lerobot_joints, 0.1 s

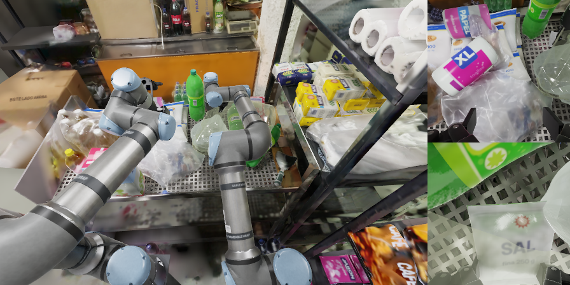R joints 99 -28 37 -99 -90 123, 831 14 37, 0 0 -100, -91 42 1, 68. L joints 72 -100 108 -123 -82 -17, 544 250 323, 42 0 -91, 0 -100 0, 87. Camera -120 -25 940, 65 2 -76, 1 -100 -2
{"right_j1.pos": 99.0, "right_j2.pos": -27.8, "right_j3.pos": 36.9, "right_j4.pos": -98.7, "right_j5.pos": -89.8, "right_j6.pos": 123.5, "right_grip.pos": 78, "left_j1.pos": 71.9, "left_j2.pos": -99.5, "left_j3.pos": 108.3, "left_j4.pos": -122.6, "left_j5.pos": -82.2, "left_j6.pos": -17.0, "left_grip.pos": 100}

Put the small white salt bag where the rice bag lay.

{"right_j1.pos": 98.9, "right_j2.pos": -27.2, "right_j3.pos": 36.8, "right_j4.pos": -99.5, "right_j5.pos": -89.8, "right_j6.pos": 123.4, "right_grip.pos": 33, "left_j1.pos": 71.9, "left_j2.pos": -99.5, "left_j3.pos": 108.3, "left_j4.pos": -122.6, "left_j5.pos": -82.2, "left_j6.pos": -17.0, "left_grip.pos": 100}
